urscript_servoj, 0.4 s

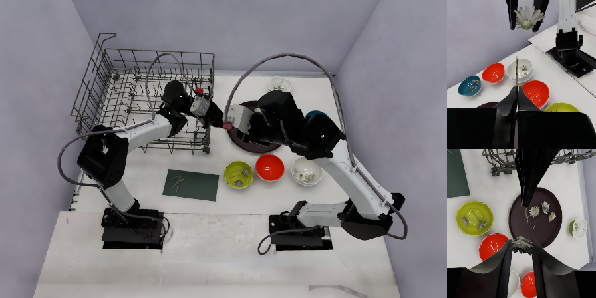R joints 52 70 96 -68 3 -36, 194 -98 352, 49 55 -67, 86 -21 46, 25. L joints -33 97 63 50 80 2, 245 -52 297, -40 -92 6, -88 36 -31, 1. Camera -199 -21 976, 47 0 -88, 4 -100 2
servoj([0.9001, 1.2165, 1.6720, -1.1799, 0.0473, -0.6277]) # right
rq_move(183) # right
servoj([-0.5749, 1.6953, 1.1049, 0.8696, 1.3966, 0.0409]) # left
rq_move(254) # left

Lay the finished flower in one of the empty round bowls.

servoj([0.8941, 1.2280, 1.6596, -1.1543, 0.0781, -0.6326]) # right
rq_move(200) # right
servoj([-0.5749, 1.6953, 1.1049, 0.8903, 1.3996, 0.0417]) # left
rq_move(255) # left
